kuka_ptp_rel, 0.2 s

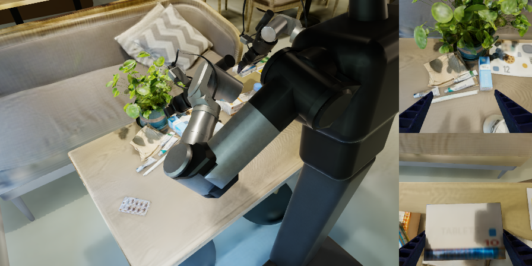R joints -49 -31 15 -65 -30 67 -75, 586 -271 120, 54 1 -84, 3 -100 0, 102. L joints -16 52 -19 -139 17 86 36, 415 245 229, 72 4 -69, 6 -100 0, 92. Camera -254 653 839, 58 -44 -68, -61 -79 -1

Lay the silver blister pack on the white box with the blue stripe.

R: GRIP(98.7)
L: PTP_REL {A1 5.72, A2 -0.56, A3 3.40, A4 -0.73, A5 -2.16, A6 -1.39, A7 0.00}
L: GRIP(85.9)
